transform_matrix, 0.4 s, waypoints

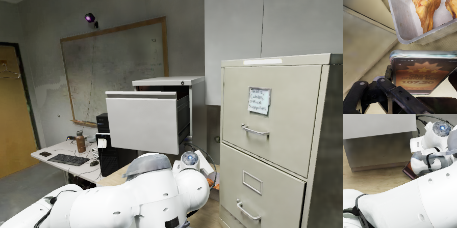R 690 -85 128, 59 31 -75, -32 -76 -57, 82. Camera -181 -552 755, 81 54 -23, 54 -84 -4
matrix: 0.742 -0.318 0.590 0.690 -0.571 -0.761 0.308 -0.085 0.351 -0.566 -0.746 0.128; gripper: 0.082

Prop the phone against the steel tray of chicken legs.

matrix: 0.785 -0.177 0.594 0.716 -0.290 -0.952 0.100 -0.143 0.548 -0.251 -0.798 0.155; gripper: 0.041
